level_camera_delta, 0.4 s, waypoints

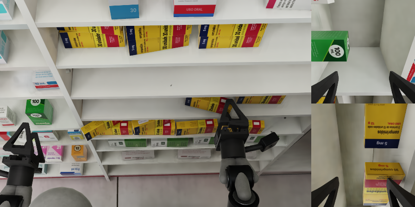R 181 896 373, -2 9 100, 1 100 -9, 67. L -309 899 314, 6 -1 100, -1 -100 -1, 70. Camera 810, 0 92 40, 100 0 0

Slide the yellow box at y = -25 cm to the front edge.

R505503515499499501501 L498500500499500500499
